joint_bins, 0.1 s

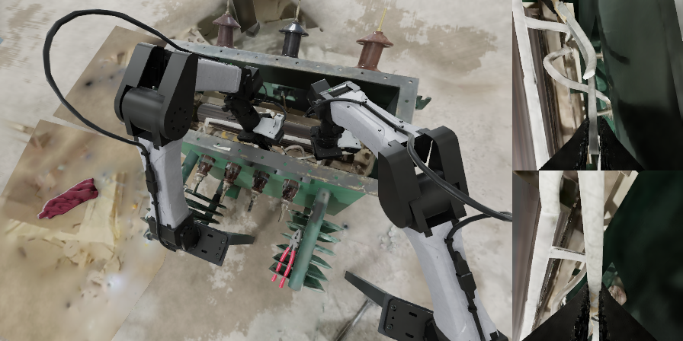R joints 40 156 124 -65 -10 103, 341 34 764, -21 6 -98, -88 -44 16, 10. L joints -3 130 76 -50 28 98, 318 192 797, -26 -46 -85, -96 19 19, 13. Camera 79 27 1461, 22 24 -94, 33 -93 -16

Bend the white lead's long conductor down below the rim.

128 128 128 128 128 128 0 128 128 128 128 128 128 30
